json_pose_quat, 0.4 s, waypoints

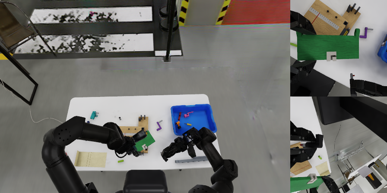R 285 -125 149, -40 77 -50, 38 64 67, 15. L 320 61 190, 16 -19 -97, -84 -54 -3, 67. Camera 55 -30 1339, 49 2 -87, 1 -100 -2
{"right": {"position": [0.285, -0.125, 0.149], "rotation": [0.277, -0.089, -0.861, -0.417], "gripper": 0.015}, "left": {"position": [0.320, 0.061, 0.190], "rotation": [0.044, 0.870, -0.476, 0.116], "gripper": 0.067}}

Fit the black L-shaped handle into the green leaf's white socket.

{"right": {"position": [0.280, -0.094, 0.166], "rotation": [0.158, 0.071, -0.938, -0.301], "gripper": 0.000}, "left": {"rotation": [0.045, 0.869, -0.478, 0.117], "gripper": 0.026}}
